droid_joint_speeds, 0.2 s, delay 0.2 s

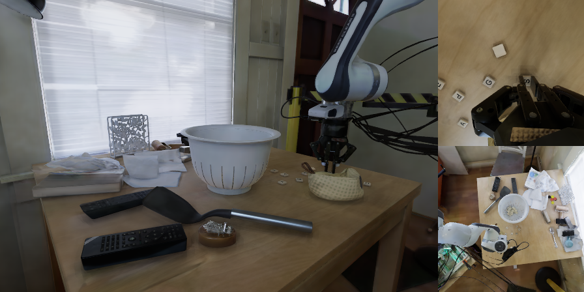R joints -32 29 -13 -130 18 158 -148, 358 -388 21, 1 0 -100, -100 2 -1, 17. Camera 503 455 275, 24 -94 -23, -97 -25 1

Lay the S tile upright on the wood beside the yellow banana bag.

[-0.17, -0.01, 0.16, -0.05, -0.15, 0.07, 0.09, 1.00]
